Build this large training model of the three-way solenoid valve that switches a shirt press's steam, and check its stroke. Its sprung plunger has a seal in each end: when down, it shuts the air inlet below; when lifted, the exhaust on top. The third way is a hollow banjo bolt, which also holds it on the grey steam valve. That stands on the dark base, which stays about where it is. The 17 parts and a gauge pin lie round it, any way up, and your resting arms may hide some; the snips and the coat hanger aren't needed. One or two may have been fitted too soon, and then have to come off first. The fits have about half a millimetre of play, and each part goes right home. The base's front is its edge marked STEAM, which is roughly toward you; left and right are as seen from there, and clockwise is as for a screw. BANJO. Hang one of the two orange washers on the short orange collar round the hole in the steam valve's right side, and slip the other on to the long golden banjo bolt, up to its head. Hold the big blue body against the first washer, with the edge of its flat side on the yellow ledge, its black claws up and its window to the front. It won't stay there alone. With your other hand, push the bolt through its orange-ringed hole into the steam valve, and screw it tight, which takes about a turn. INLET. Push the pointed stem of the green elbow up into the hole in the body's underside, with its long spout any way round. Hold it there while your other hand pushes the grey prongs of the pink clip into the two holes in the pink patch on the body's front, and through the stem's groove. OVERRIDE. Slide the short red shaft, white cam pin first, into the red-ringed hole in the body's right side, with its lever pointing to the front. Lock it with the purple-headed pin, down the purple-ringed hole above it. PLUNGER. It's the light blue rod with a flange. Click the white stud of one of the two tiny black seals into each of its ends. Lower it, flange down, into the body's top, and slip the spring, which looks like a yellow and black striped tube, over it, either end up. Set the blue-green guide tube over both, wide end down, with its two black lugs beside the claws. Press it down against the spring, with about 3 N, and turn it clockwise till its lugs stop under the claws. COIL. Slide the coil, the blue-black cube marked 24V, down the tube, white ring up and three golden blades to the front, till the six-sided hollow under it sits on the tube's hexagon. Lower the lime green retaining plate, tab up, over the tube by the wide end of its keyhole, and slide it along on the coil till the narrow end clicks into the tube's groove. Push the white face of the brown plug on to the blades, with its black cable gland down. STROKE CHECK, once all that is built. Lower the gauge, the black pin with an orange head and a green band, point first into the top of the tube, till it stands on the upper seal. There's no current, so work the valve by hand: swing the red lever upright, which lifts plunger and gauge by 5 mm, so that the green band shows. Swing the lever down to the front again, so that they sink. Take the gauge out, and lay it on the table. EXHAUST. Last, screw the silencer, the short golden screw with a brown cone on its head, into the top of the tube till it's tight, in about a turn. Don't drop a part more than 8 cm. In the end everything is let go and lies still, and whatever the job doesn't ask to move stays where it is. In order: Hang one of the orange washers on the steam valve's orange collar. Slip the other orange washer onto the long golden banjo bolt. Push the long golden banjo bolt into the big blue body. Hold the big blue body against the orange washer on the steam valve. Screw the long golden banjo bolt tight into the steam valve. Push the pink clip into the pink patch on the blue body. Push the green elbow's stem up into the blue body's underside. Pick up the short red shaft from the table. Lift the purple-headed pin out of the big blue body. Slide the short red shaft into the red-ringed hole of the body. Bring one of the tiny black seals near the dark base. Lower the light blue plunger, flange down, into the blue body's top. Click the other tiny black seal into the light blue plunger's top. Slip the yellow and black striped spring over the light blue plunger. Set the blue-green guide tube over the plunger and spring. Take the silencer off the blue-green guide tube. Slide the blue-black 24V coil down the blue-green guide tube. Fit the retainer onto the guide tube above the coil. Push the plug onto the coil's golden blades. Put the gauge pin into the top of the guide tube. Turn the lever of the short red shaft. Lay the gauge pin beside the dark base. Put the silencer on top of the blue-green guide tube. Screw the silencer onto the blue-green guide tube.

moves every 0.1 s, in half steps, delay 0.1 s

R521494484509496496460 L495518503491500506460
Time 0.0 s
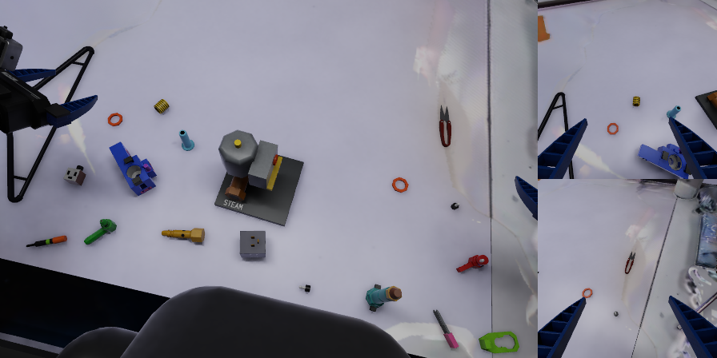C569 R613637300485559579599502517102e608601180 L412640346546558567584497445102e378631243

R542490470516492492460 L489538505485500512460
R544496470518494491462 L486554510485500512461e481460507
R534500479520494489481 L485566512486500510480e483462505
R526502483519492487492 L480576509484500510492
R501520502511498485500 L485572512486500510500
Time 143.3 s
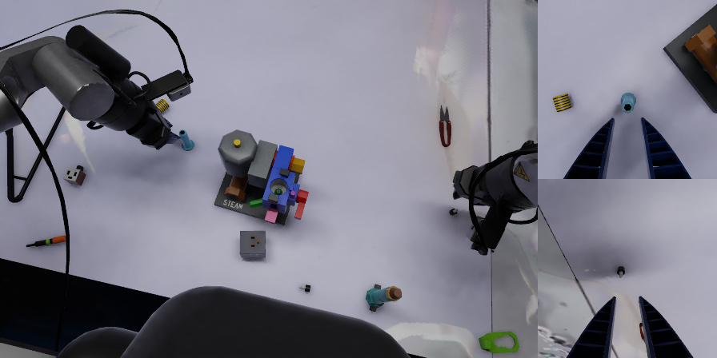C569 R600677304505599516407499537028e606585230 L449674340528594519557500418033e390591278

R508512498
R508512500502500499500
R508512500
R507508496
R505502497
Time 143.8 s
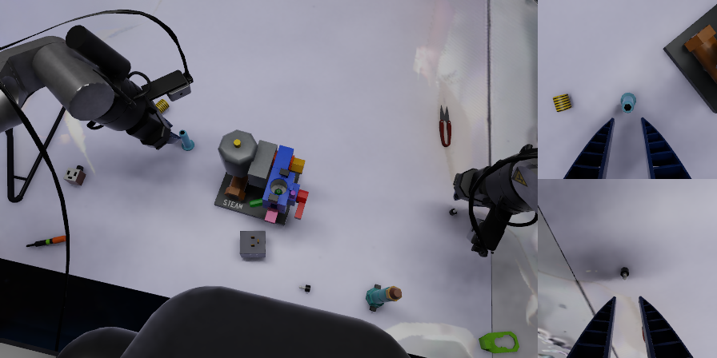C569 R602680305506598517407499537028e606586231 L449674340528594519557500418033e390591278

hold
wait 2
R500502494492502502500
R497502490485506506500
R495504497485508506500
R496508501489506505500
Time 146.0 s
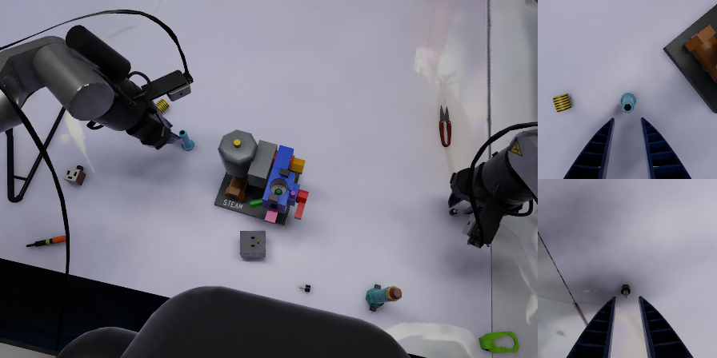C569 R601687302499600501410499544028e602591239 L449674340528594519557500418033e390591278

R504514499
R504516501
R504516499
R502514499
R502514499
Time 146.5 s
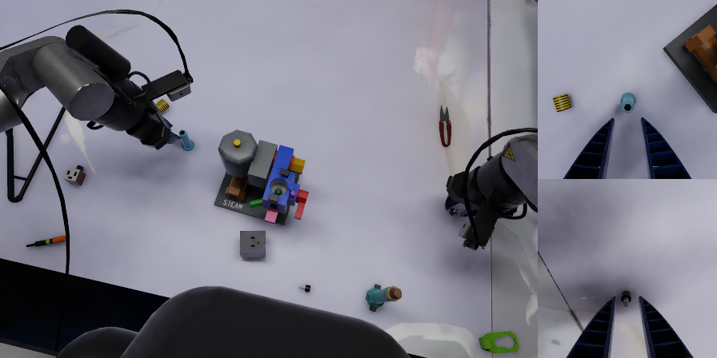C569 R601690302499600501410499544028e602593239 L449674340528594519557500418033e390591278

R502512499
R504510499
R504508499
R504506499499498498472
R502502501499498498472
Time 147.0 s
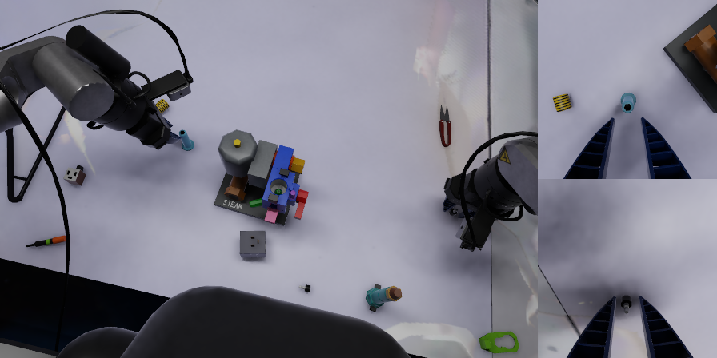C569 R601692302500600500410499543014e602594240 L449674340528594519557500418033e390591278

R502502499500500500486
R502502499500500500489
R502500499500500500489
R502500499500500500489
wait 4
R489480505499502502490
R476460510495504505490
R452454515495506505490
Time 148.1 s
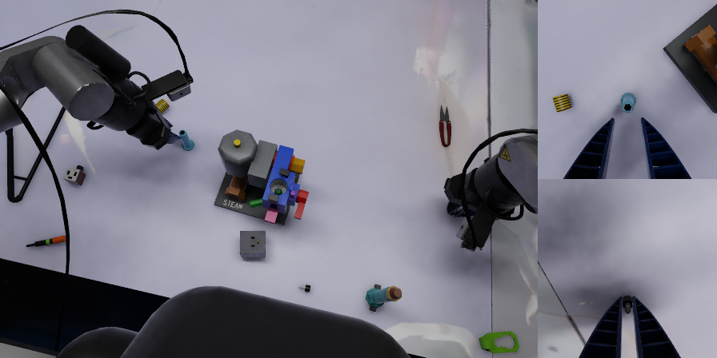C569 R599689302498600498411499545012e601593241 L449674340528594519557500418033e390591278

R435462513498506507490
R430468508496502507490
R432472501497502505490
R424474495499500504490
R429476490499500504490
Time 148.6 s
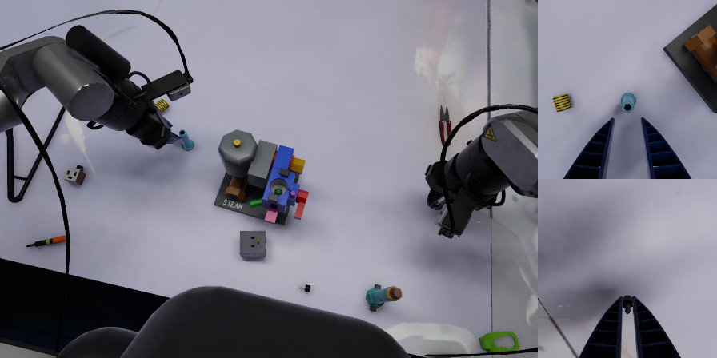C569 R583682302493600495413497549012e599590244 L449674340528594519557500418033e390591278

R433480489
R431484483
R431484483
R433488482
R433494480
